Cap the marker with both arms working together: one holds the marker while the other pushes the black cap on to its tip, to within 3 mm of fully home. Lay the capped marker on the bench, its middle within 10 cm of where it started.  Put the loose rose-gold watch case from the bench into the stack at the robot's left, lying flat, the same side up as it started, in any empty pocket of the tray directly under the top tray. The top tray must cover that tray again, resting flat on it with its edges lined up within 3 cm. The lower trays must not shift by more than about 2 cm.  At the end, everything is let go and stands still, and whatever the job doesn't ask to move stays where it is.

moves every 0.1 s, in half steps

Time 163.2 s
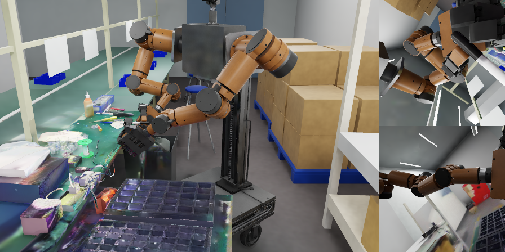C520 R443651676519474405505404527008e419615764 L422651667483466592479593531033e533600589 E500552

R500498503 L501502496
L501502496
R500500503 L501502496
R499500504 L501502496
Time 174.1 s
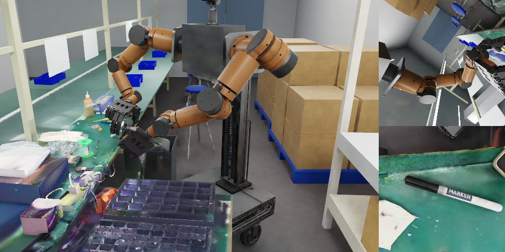C520 R404676718494600494577508563064e382596816 L423652663482466592479593531033e534600587 E500552

R495520509500496500500
R495520506
R496522505499498502500
R499522504
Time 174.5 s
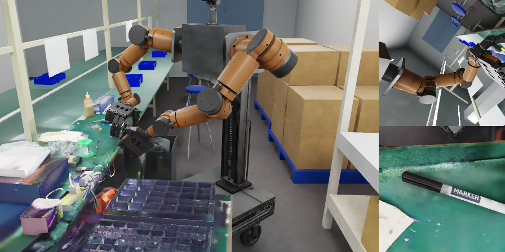C520 R403681719493600494576509564064e382597815 L423652663482466592479593531033e534600587 E500552

R500524503
R500518500
R500512500
R500506500
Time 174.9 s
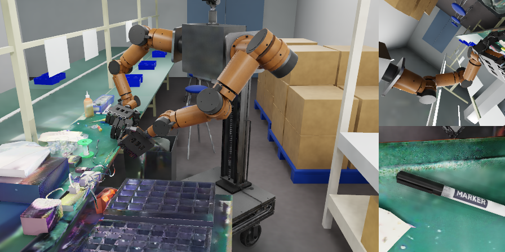C520 R403684720493600494576509564064e384599814 L423652663482466592479593531033e534600587 E500552

hold
R498500499500500500485
R498502499500500500485
R497502498
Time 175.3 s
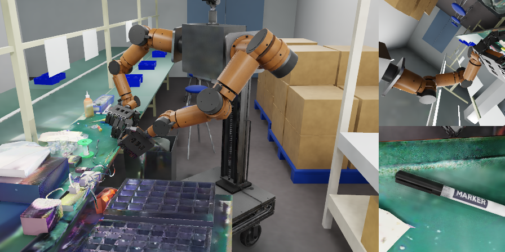C520 R403684719493600494576509564049e384599814 L423652663482466592479593531033e534600587 E500552

R498502496
R498502499500500500478
R498500499501500498478
hold
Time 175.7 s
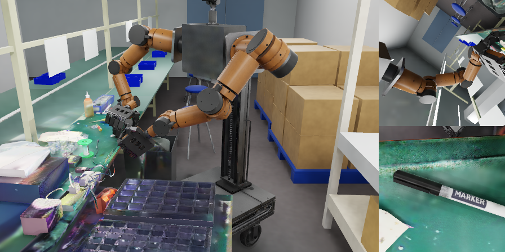C520 R403685719494600494576508565027e383599814 L423652663482466592479593531033e534600587 E500552

hold
hold
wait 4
R500490500
R500480500
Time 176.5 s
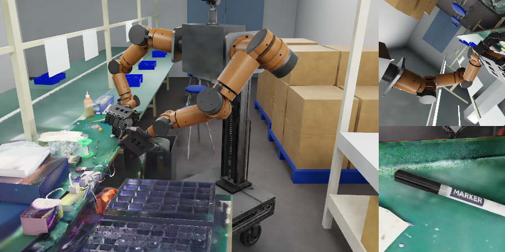C520 R403683719494600494576508565028e383598814 L423652663482466592479593531033e534600587 E500552

R499478502
R499478502
R500478500
R500478500
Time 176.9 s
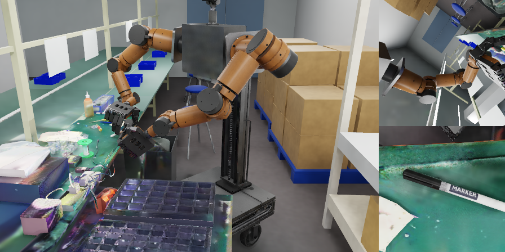C520 R402678719494600494576508565028e381595816 L423652663482466592479593531033e534600587 E500552

R500478500
R500478500
R500488500
hold
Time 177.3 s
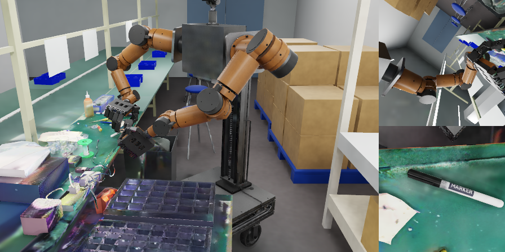C520 R403675719494600494576508565028e380593817 L423652663482466592479593531033e534600587 E500552

hold
hold
L500500500501498498500e502502501
L500500500509494495500e506506502
L501500498521488489500e509512505
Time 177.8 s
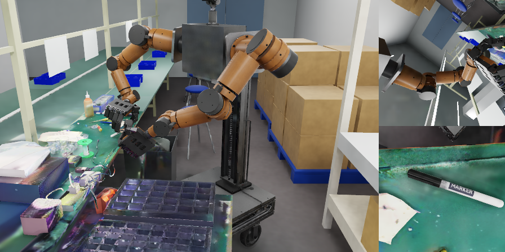C520 R402675719494600494576508565028e380593817 L423652663478461589481592535033e535601587 E500552

L502504494532482482500e515516507
L505506491538476477500e519520508
L504510485545470472500e524524508
L505518481552468469500e529526512
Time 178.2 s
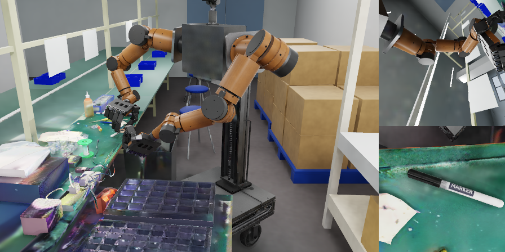C520 R402675719494600494576508565028e380593817 L423654660452442566487579560032e539606589 E500552

L507524472558464464500e532528515
L511534463565460459500e536528513
L518544458568456459500e539528515
L524556453570454456500e542530518
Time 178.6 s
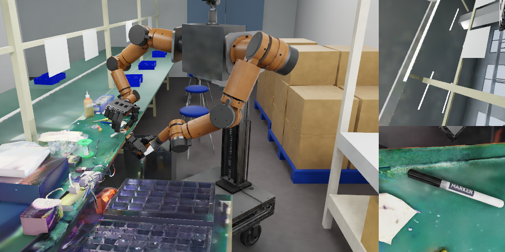C520 R403675719494600494576508565028e380593817 L426662651420441512482544588032e547612592 E500552

L531564451571454454500e544528519
L539572450573452453500e546526518
L548578451572450453500e548524520
L557582453575448452500e548522520
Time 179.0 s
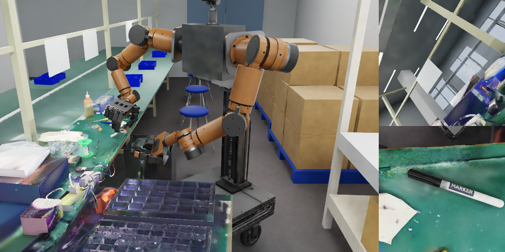C520 R403675719494600494576508564028e380593817 L434678640412484455454502589032e557617596 E500552

L565582459573450455500e548520520
L571582464573450458500e550518521
L573576471568452462500e548516520
L572568475564456464500e545512517
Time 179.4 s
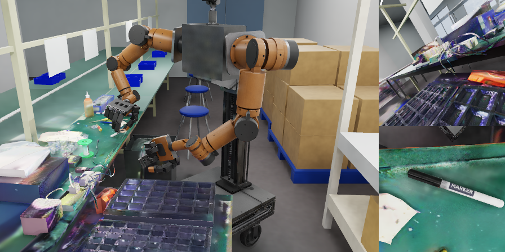C520 R403675719494600494576508564028e380593817 L450695632439542432421480558032e568621600 E500552

L572560480560458468500e543510516
L568552482555458472500e542508515
L562544485551462477500e537506514
L555536487545468482500e533504513
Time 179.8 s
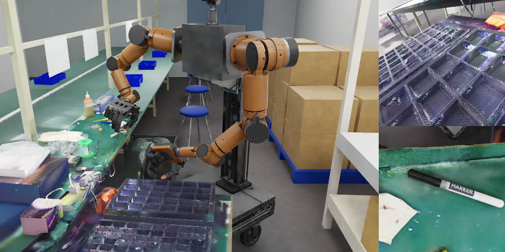C520 R403675719494600494576508564028e380593817 L464706627471578444404480522032e576623603 E500552

L547528488535472484500e527504511
L536520493527478488500e523502510
L525512497522484492500e515502507
L514506498514492495500e509500505
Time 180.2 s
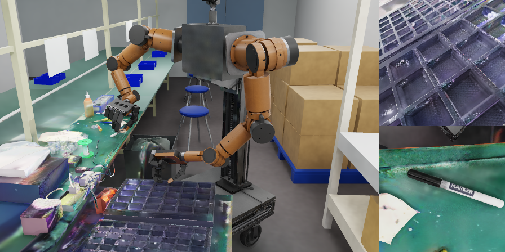C520 R403675719494600494576508565028e380593817 L471710626486589457401486503032e580623605 E500552

L504502501e503500502
hold
hold
hold
hold
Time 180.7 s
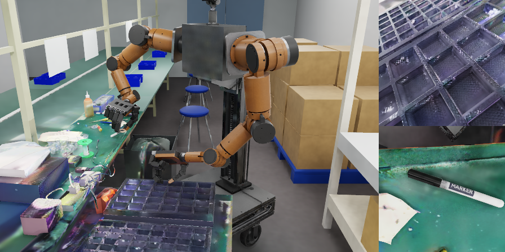C520 R403675719494600494576508565028e380593817 L471711626486590458401486503032e580623606 E500552

hold
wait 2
L502508501
L500518503
L500522503
